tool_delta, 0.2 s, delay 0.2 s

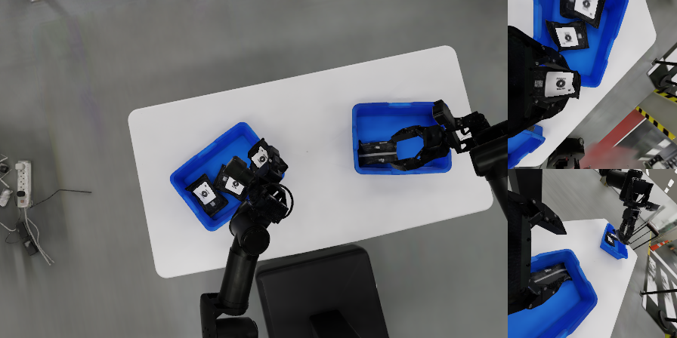R 410 1069 127, -74 66 -15, 25 48 84, 93. L 24 1075 115, -5 83 56, 64 -41 65, 66. Camera 1233, 0 100 7, 100 0 0

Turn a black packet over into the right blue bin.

R531466506511519527499 L481539474474489492483
